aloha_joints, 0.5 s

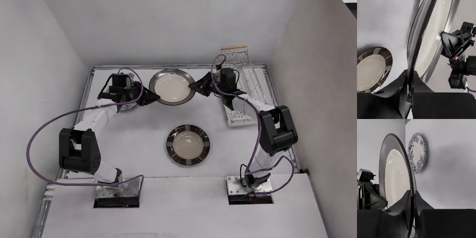R joints 18 100 64 15 -27 61, 436 -50 224, 64 69 -34, 1 -45 -89, 6. L joints -10 87 62 -15 38 -63, 367 120 234, 50 -70 -51, 31 -41 86, 7. Camera -164 30 976, 48 -1 -87, -2 -100 0
[-0.170, 1.510, 1.088, -0.262, 0.655, -1.095, 0.08, 0.314, 1.748, 1.114, 0.263, -0.476, 1.067, 0.07]

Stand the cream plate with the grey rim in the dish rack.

[-0.169, 1.509, 1.090, -0.265, 0.654, -1.101, 0.42, 0.314, 1.747, 1.110, 0.267, -0.472, 1.066, 0.00]
